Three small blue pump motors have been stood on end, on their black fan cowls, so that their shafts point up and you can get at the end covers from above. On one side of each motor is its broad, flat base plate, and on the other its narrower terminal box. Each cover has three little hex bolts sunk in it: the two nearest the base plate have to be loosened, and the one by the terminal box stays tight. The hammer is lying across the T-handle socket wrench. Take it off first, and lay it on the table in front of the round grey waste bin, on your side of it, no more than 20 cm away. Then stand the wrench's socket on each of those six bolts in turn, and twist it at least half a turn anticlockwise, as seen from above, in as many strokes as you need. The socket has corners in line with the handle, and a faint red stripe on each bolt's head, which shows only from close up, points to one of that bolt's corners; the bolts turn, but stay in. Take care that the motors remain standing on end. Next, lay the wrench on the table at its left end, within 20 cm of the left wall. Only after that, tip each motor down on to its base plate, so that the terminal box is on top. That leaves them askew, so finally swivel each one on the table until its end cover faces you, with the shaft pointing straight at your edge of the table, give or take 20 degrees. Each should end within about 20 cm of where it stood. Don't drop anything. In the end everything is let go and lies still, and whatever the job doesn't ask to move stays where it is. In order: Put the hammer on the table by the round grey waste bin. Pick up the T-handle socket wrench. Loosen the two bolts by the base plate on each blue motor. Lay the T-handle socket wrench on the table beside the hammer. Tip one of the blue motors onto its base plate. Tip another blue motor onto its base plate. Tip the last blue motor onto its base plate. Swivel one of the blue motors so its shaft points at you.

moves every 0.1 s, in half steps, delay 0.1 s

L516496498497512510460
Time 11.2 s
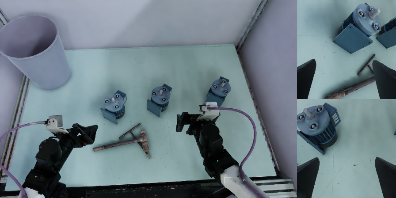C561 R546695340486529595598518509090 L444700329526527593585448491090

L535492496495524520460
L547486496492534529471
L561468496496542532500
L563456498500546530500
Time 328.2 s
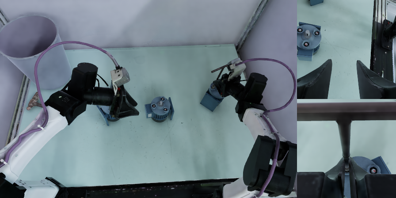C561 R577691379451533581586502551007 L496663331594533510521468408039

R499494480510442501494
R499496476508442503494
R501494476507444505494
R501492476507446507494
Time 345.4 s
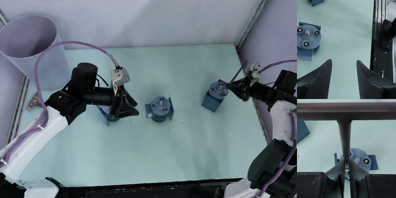C561 R583679364430529566567492574007 L496663331594533510521468408039

R486486480491528509494
R490486487493518507494
R490492485493516507494
R490498485491516507494
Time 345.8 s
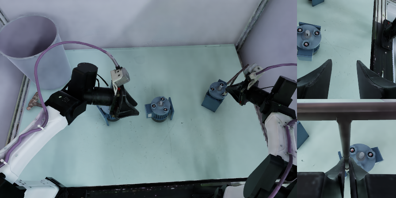C561 R583677362439531573576495565007 L496663331594533510521468408039

R485502476489518507494
R483500474489518507494
R486494480493514505494
R488494486497508506494
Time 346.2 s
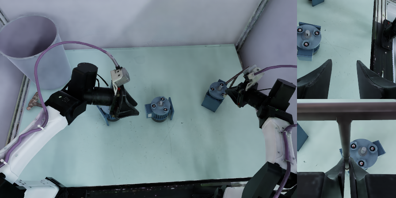C561 R582678360446534577582499558007 L496663331594533510521468408039

R491498491497502506494
R489500491
R487500490
R487498490
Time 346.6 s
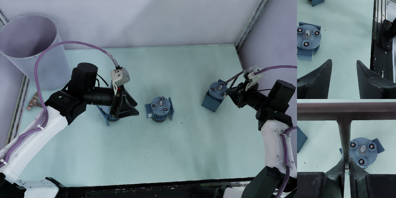C561 R582678360448534578583499555007 L496663331594533510521468408039

R487498490
R489498492
R489496492
R491498495
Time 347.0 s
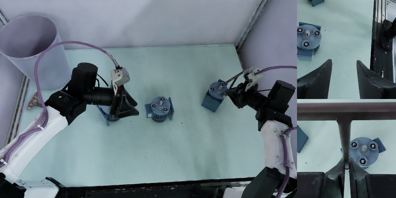C561 R582678359448534578583500555007 L496663331594533510521468408039

R493500495
R493502495
R496502497
R498502498
